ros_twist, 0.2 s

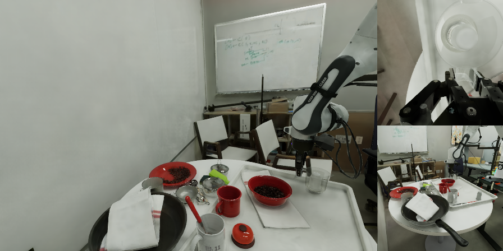R 459 -345 77, 1 -1 -100, 10 100 0, 28. Camera 456 480 497, 56 -79 -24, -83 -56 -7

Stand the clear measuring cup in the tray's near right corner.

twist: {linear: {x: 0.000, y: 0.000, z: 0.000}, angular: {x: 0.00, y: 0.00, z: 0.00}}
gripper: {position: 0.000}
